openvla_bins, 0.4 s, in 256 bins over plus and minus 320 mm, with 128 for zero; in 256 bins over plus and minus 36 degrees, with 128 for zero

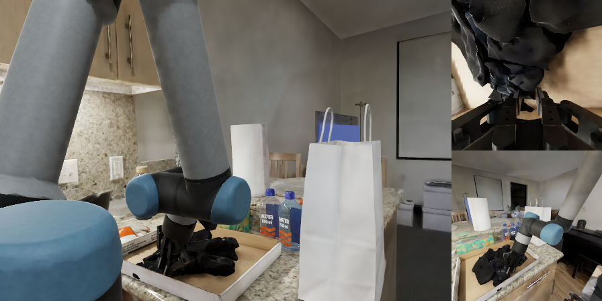R -149 287 687, -31 89 33, 61 45 -65, 20. Camera 366, -3 -100 -6

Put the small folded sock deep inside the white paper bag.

131 111 127 126 133 129 0
